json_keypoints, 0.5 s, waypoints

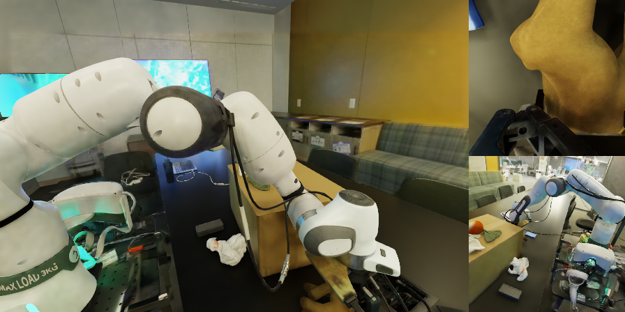R 688 -192 38, 10 -1 -99, 16 99 0, 68. Camera 270 -430 613, 35 89 -31, 92 -38 -6
{"arm": {"points": [675.7, -191.0, 157.6, 681.2, -236.0, 38.0, 695.1, -148.9, 38.4]}}

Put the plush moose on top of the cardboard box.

{"arm": {"points": [694.9, -146.4, 388.0, 703.0, -171.5, 268.5, 709.0, -123.5, 268.6]}}
